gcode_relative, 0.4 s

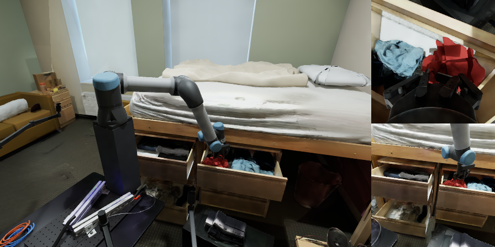R 594 -434 -460, 10 -14 -98, -58 79 -18, 15. Camera -632 -750 413, 80 42 -42, 46 -89 0

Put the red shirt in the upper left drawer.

G91 G1 X-6.8 Y4.3 Z78.8 A0.2 B0.2 C1.6 S0.4
